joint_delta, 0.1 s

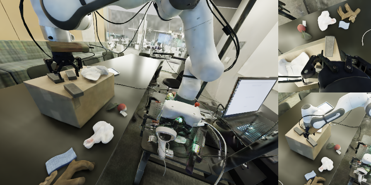R joints 9 30 14 -89 -9 118 44, 649 240 359, -1 0 -100, 32 95 -1, 74. Camera 196 563 595, 17 -83 -53, -95 -29 15

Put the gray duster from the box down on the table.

R501532489471492566505501
